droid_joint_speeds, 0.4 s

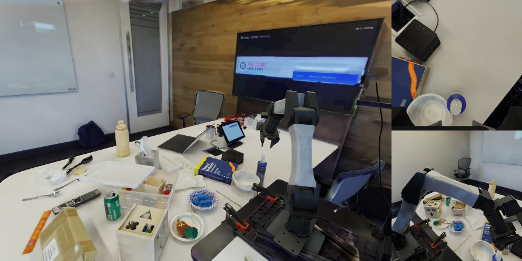R joints -52 123 102 -37 0 0, 309 -398 252, 33 -41 -85, -79 -62 -1, 45. Camera -91 567 678, 66 -67 -34, -70 -71 4

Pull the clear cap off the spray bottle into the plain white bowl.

[-0.01, 0.18, 0.06, 0.10, -0.03, -0.02, 0.40]
